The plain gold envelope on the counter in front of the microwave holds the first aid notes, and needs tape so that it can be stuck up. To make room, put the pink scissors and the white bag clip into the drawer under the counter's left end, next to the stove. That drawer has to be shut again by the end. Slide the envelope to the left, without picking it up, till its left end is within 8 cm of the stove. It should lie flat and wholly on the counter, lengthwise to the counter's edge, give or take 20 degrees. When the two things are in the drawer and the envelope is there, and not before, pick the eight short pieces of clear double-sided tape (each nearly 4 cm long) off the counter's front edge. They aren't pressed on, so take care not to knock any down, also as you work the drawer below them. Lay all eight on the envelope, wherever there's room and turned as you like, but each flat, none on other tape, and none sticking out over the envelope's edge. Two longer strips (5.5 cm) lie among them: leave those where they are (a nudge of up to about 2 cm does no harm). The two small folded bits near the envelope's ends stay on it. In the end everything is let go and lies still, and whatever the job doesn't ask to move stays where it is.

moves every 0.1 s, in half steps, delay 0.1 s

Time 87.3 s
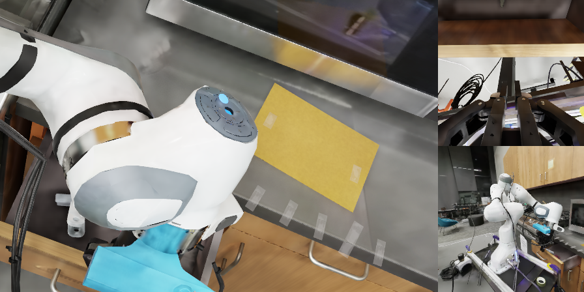C560 R533722295487594468596503470013e444598285

R480548467495502496500e476536505
R486566488511502492500
R493584500522502489500
R499590506525498486500
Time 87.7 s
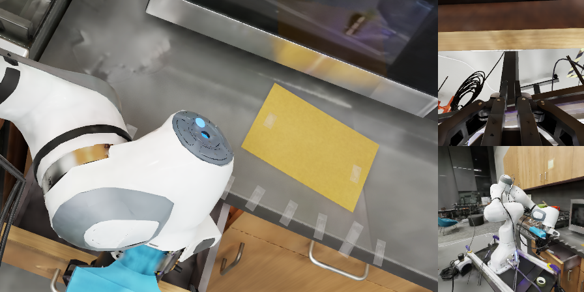C560 R529729291487594468595503469013e443600285

R507568512522498489500
R514546522517498492500
R520524530514498495500
R523514537514498495500
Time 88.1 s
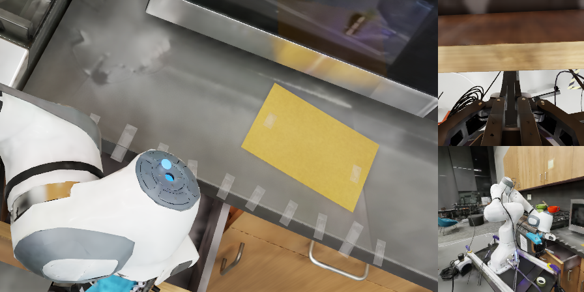C560 R528738292491597477595501469013e441602285

R527510555520498493500
R530512570527496489500
R534512587536496488500
R538512602543496484500
